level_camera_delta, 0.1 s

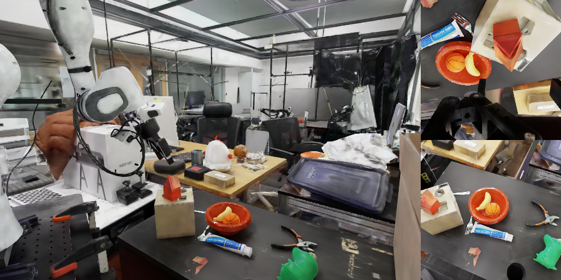R -165 234 771, 34 91 24, -59 1 81, 76. Camera 525, 0 21 98, 100 2 0

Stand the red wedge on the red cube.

R496497497500498502499
